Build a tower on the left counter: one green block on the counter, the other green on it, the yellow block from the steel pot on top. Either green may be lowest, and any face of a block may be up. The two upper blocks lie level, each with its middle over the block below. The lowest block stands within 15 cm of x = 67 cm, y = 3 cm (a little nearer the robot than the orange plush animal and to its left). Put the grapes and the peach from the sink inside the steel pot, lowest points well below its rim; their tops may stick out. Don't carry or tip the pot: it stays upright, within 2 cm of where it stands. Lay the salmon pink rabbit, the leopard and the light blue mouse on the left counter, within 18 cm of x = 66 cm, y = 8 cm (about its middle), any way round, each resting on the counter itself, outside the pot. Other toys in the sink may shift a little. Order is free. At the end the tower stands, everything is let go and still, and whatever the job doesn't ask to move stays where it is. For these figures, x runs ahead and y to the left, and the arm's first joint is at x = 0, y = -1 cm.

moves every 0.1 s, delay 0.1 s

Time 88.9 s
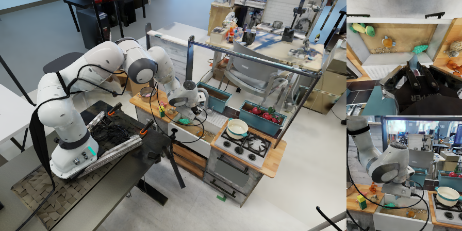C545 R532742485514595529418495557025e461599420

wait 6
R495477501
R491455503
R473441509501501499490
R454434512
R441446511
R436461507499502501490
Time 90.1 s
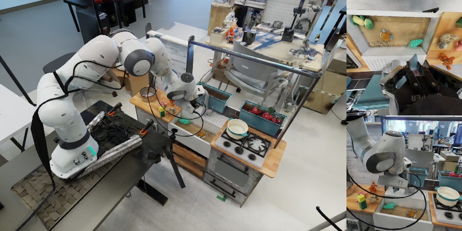C545 R529729491516593532417496556025e457591421

R438474503
R452484497
R455489497500503501490
R456490500500503501490
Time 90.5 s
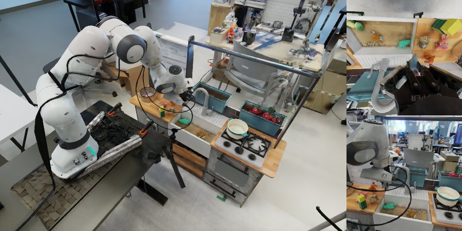C545 R513722496516593532417496555025e450581424

R452491503500503500490
R459491502
R456490505
R455490506500503500490
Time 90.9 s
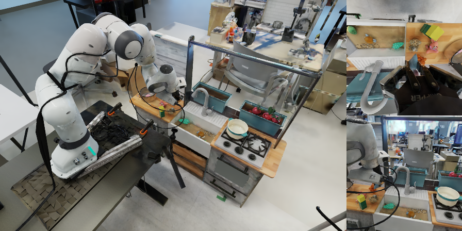C545 R502723499517593533417496555025e447579427

R452490506501503500490
R460490503501503500490
R459491503
R458492503500503501490
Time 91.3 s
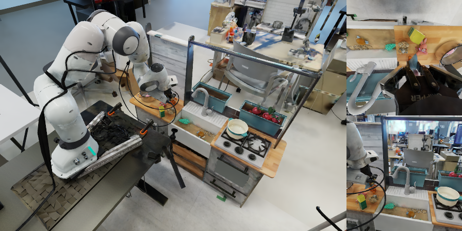C545 R490723504518592534417496556025e443577431

R454493506500503500490
R461492504
R461498505
R461503504501503500490
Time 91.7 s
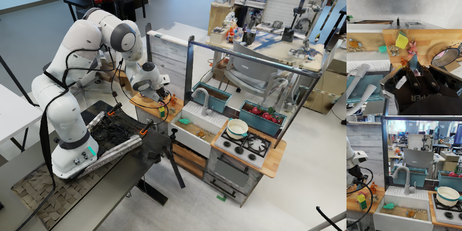C545 R480723508518592534417495556025e439577435

R460509505501503500490
R468509502501503500490
R473520503
R477529504501503500490
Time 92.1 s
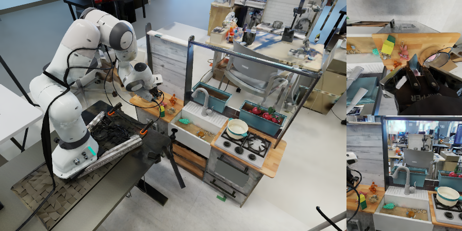C545 R468725511518592535417495556025e435578439

R479536506501503500490
R483533508501503500490
R489532509502503499490
R494529508502503499490
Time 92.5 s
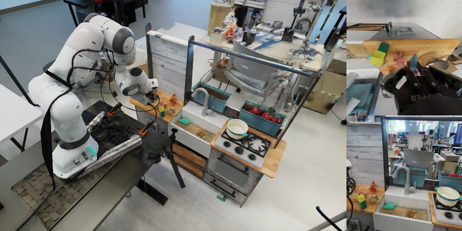C545 R462734512519592534417496556025e434585444

R497525506502503500490
R498522506502503500490
R499518506502503500490
R499514506502502500490
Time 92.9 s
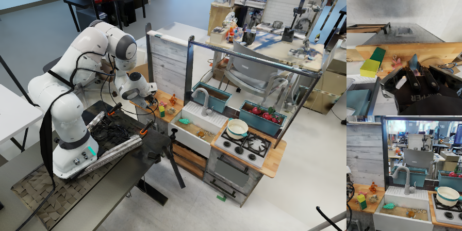C545 R460742512520592534418496557025e435592447

R499511506
R499508505
R499507505
R498507505
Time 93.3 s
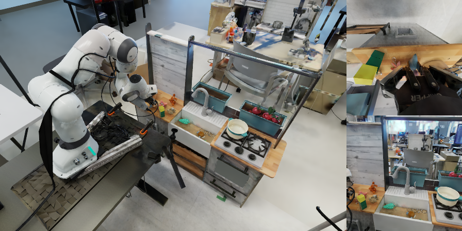C545 R460746513520592534419496558025e436596448

R497505503502501500520
R496503502502501500520
R496501502502500500520
R497500503502500500513
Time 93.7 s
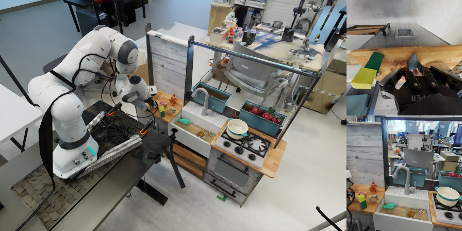C545 R460747512520592534419496558031e436598448

R497499503502500500505e498499501
R498499503e498499501
R498499502
hold
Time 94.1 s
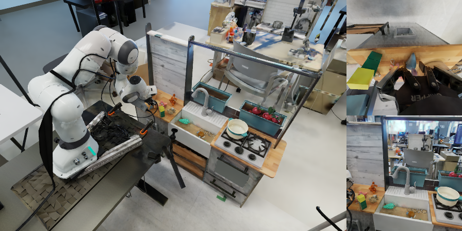C545 R460747513520591535419496558044e436598448

R499500497
R499499497
R499499498
R500498499
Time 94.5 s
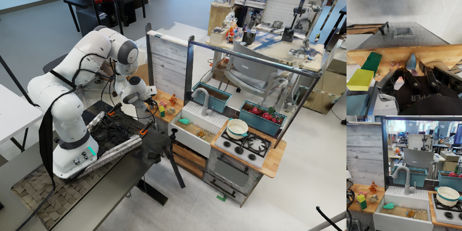C545 R460748513520591536419495558044e436598449

R500498499
R500498499
R500498499
R500498500
R498487496
R495475492
R497454491500503504500
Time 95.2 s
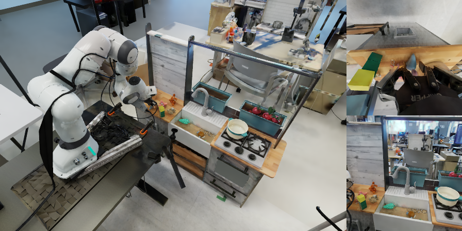C545 R459747513521591536419496558044e435597448

R498436490500506507500
R511427488500508510522
R522425484500509512522
R531439480500509512520
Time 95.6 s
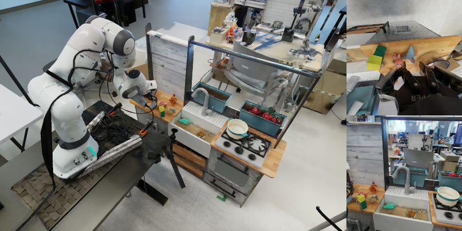C545 R462732512520591536422492562051e434585443

R536456477500508511511
R536471478500507511500
R522485485500504509500
R523492489500503508500
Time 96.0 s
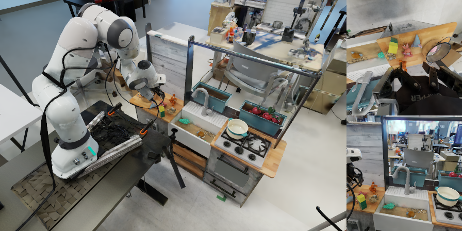C545 R475718506516592535430486570067e437572432

R526495493500502508500
R534496494501502508500
R530495498502501507500
R534496497502502507500
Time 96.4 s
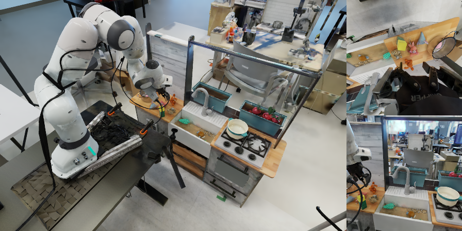C545 R483717502512593533435482574067e441571427

R536498497502502507500
R541499497502502507500
R533501500502500506500
R536507499502501506500
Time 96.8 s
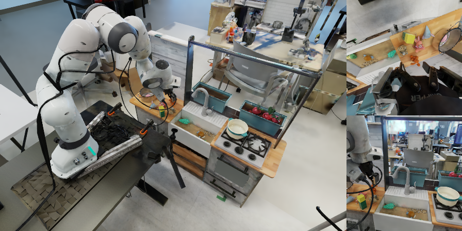C545 R494715498509594533440479577067e444571422

R539513498502501507500
R545517497503502507500
R537516500503501506500
R536523500503501506500
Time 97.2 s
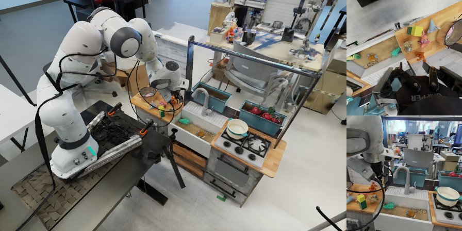C545 R502716495506594533444476580067e448573420

R534529501503501506500
R537535501503502507500
R530530503503501505500
R527536504503501506500
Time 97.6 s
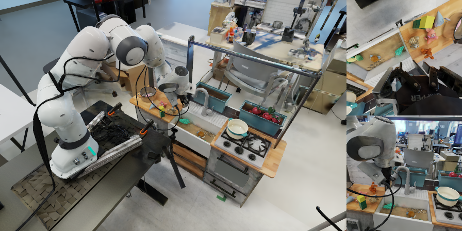C545 R513722492503594534450472582067e454580418

R522542506503501506500
R520545506503502507500
R518539507503502505500
R515537507503502505500
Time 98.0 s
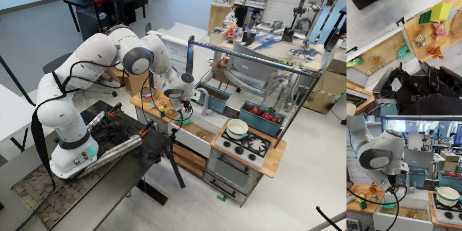C545 R517732491500594534455470584067e458589419

R511532508504502505500
R509529509504502505500
R508525509504502504500
R507521509504502504500
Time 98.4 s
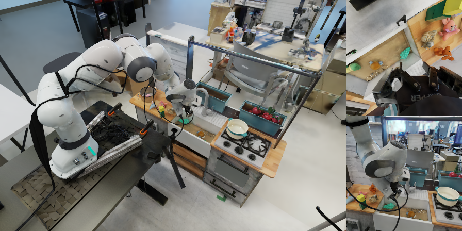C545 R519741491498594534457469585067e461597420

R507518509504502504500
R506515509504502504500
R506514508504502504500
R506513508503502504500
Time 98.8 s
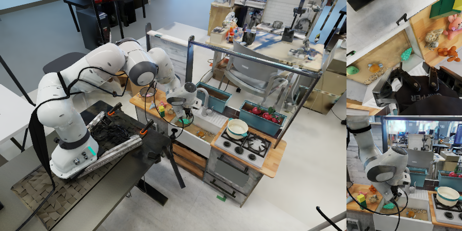C545 R519746491497594534458468585067e462602420

R505513508503502504500
R505511508503501503500
R505508507503501503500
R505506507503501503500
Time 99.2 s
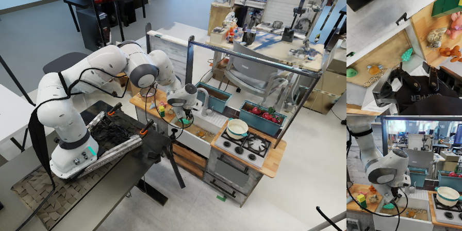C545 R520748491497594535460467585067e462604420

R504504507503501503500
R504504507503501503500
R504504506503501503500
R504504506503501502500
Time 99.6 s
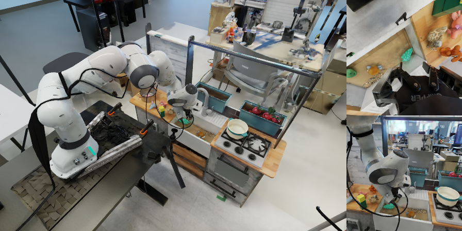C545 R520748492496594535460466585067e462605420

R503503505503501501500
R501501504
R499500503
R499499502
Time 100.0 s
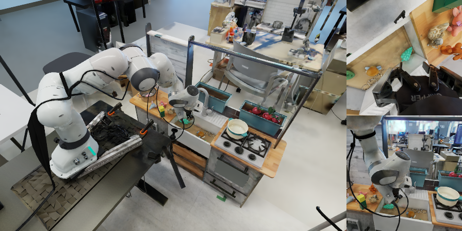C545 R521750493495593537462464585067e463607420

R499498501
hold
hold
hold
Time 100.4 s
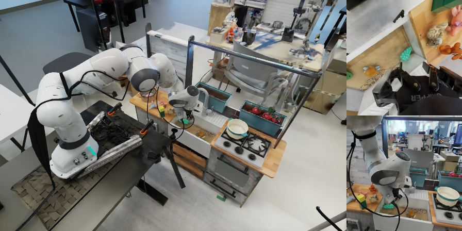C545 R521750493495593538462463585067e463608419

R499499498
R499499498
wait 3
R499514500501499501500
R500528501502499502500
R500534502502499502500
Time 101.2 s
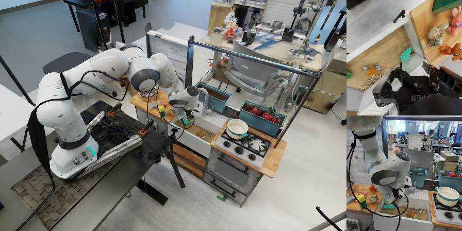C545 R521750493494592538461463584067e463609419

R503539504502499502500
R504537506
R505533507
R506527507
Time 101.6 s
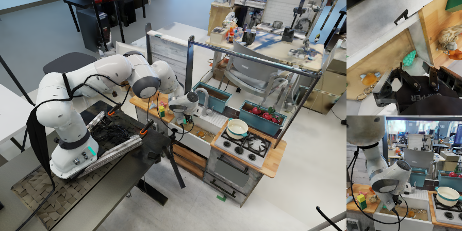C545 R520758492493592538461462584067e464615419

R506523508
R505519509
R504516509
R503515509
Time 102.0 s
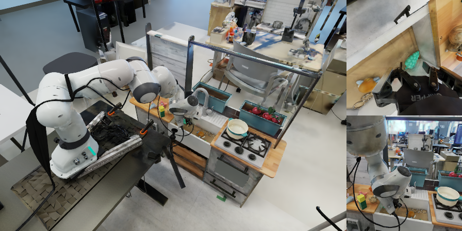C545 R520765493492591540462460584067e464622419

R503513508
R502513508
R501514507
R500512506
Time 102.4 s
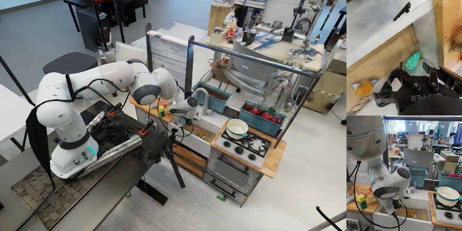C545 R520767494492591540462460583067e463625420

R501510505
R502508505
R502506505
R502506504
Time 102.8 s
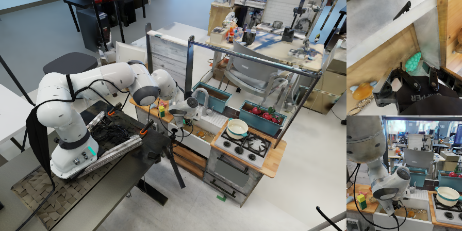C545 R520769494492591540462460583067e463627420

R501506504
R501506503
R501505501
R502503499
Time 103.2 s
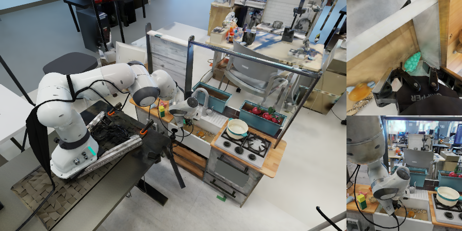C545 R520769496492591540461460583067e463628421

R502502498
R502500498
R501499498
hold
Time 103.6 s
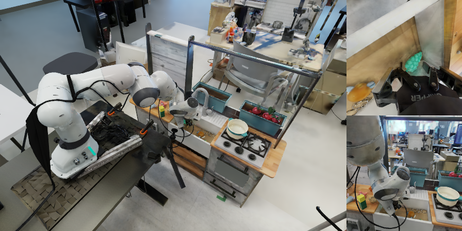C545 R520770496492591540460461583067e462630421

hold
hold
hold
hold
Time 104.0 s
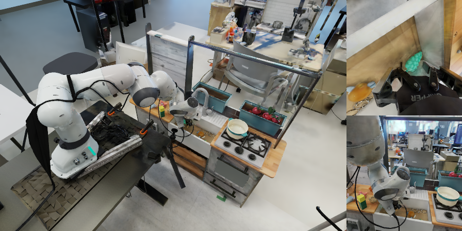C545 R520770496492592539461461583067e462630421

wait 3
R501500496494500497500
R503501492488499494500
R505502490483499491500
R506500491481500489500
R506500492483500489500
